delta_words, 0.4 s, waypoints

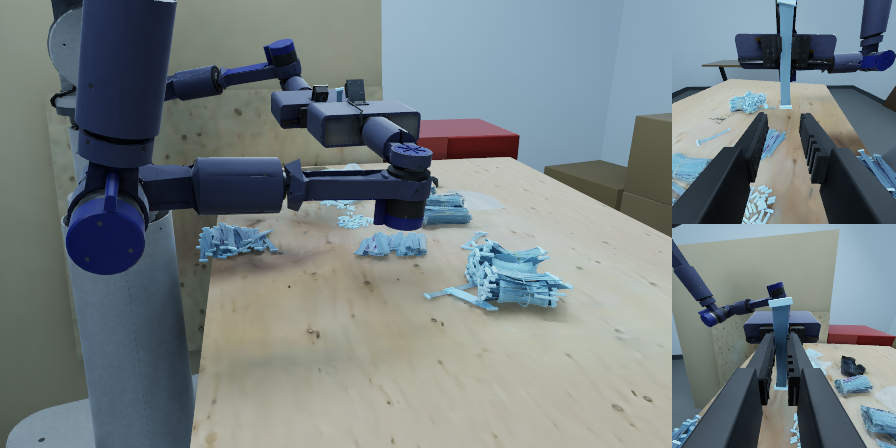R 8 135 961, -30 -8 95, 95 1 30, 8. L -12 177 1023, 30 18 -94, -95 0 -31, 23. Camera 365, 0 33 94, 100 0 0

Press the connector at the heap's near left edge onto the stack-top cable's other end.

R left 5 down 6 near 1 tipnear 3 tipright 1 close 6 L left 7 up 5 away 20 tipaway 0
